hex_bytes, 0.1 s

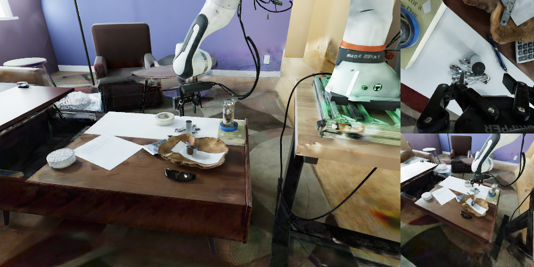R -65 497 1103, 1 100 0, -88 1 -48, 76. Camera 621, 0 48 87, 100 0 0

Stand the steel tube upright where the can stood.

8037EC8718008008005BF
